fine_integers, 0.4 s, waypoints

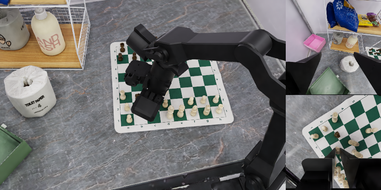R 281 -114 44, 11 14 -98, 80 -60 1, 8. L 354 306 293, 77 0 -64, 0 -100 0, 86. Camera -125 3 712, 53 -12 -84, -21 -98 1
28111,-11396,4395,-27322,-13772,-2454,804,35407,30561,29315,-28419,-8,-13293,8600

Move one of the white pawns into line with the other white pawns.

28310,-11730,3118,-27292,-13783,-2397,0,35407,30544,29342,-28420,0,-13308,8600
